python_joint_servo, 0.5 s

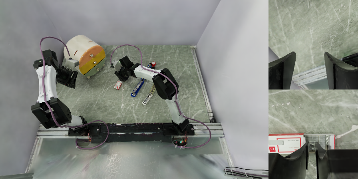R joints 42 128 95 -19 -15 -18, 379 83 28, 27 59 -76, 91 -42 -1, 12. L joints 19 81 78 -74 13 43, 245 377 178, 29 -15 -94, -42 -91 2, 52. Camera -185 -7 936, 46 -1 -89, -1 -100 1
right.servo_j([0.734, 2.240, 1.652, -0.326, -0.270, -0.309])
right.gripper.move(0.012)
left.servo_j([0.339, 1.412, 1.354, -1.290, 0.233, 0.750])
left.gripper.move(0.052)

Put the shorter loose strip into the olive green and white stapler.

right.servo_j([0.734, 2.196, 1.656, -0.324, -0.268, -0.311])
right.gripper.move(0.007)
